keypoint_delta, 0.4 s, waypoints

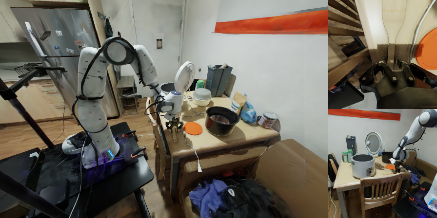R 80 664 655, 0 100 0, 100 0 2, 41. Camera 675, 0 56 83, 100 0 0

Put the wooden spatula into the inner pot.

R501482501542500500461500498
